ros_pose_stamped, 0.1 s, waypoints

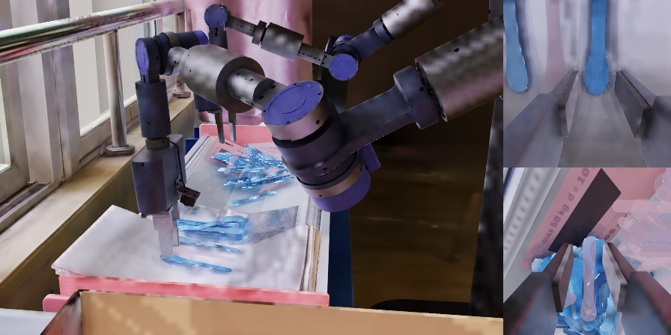R 586 -407 38, -10 6 -99, -80 -61 4, 25. L 572 240 30, -7 0 -100, 1 100 0, 31. Camera 316 1157 471, 12 -94 -31, -99 -13 0
right_pose: {position: {x: 0.5859, y: -0.4071, z: 0.0378}, orientation: {x: -0.894, y: 0.444, z: 0.057, w: 0.007}}
right_gripper: {position: 0.0251}
left_pose: {position: {x: 0.5724, y: 0.2396, z: 0.0302}, orientation: {x: -0.004, y: -0.999, z: 0.000, w: 0.037}}
left_gripper: {position: 0.0308}

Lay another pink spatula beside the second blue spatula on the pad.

right_pose: {position: {x: 0.5849, y: -0.4057, z: 0.0324}, orientation: {x: -0.894, y: 0.444, z: 0.057, w: 0.007}}
right_gripper: {position: 0.0246}
left_pose: {position: {x: 0.5738, y: 0.2404, z: 0.0550}, orientation: {x: -0.003, y: -0.999, z: 0.004, w: 0.035}}
left_gripper: {position: 0.0290}
